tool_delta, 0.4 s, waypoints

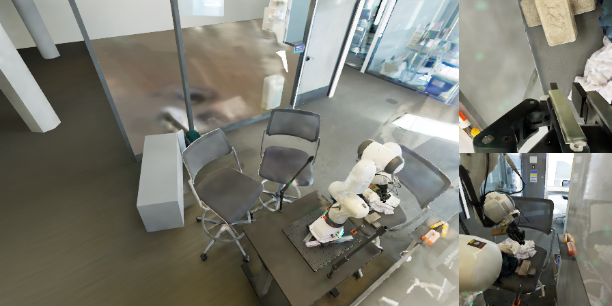R 1130 1327 977, 32 89 -33, -6 36 93, 21. Camera 1484, 0 66 75, 100 0 0

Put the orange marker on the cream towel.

R377387533502511479500
